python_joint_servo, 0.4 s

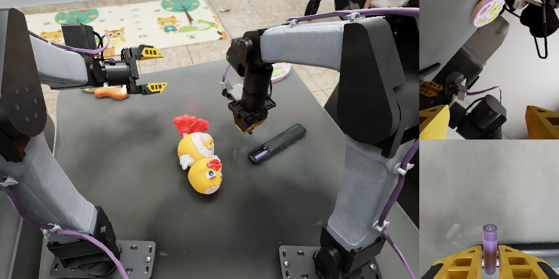R joints 25 114 85 -64 0 -9, 324 -78 64, -5 -2 -100, 55 -83 -1, 9. L joints 12 102 57 4 69 -92, 414 156 171, 46 -86 -24, 66 15 74, 59. Camera -70 26 551, 58 0 -81, 3 -100 2
right.servo_j([0.439, 1.992, 1.480, -1.110, -0.004, -0.149])
right.gripper.move(0.009)
left.servo_j([0.201, 1.777, 0.996, 0.065, 1.198, -1.604])
left.gripper.move(0.059)

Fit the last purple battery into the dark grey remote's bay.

right.servo_j([0.437, 1.886, 1.412, -1.113, 0.003, -0.572])
right.gripper.move(0.004)
left.gripper.move(0.060)
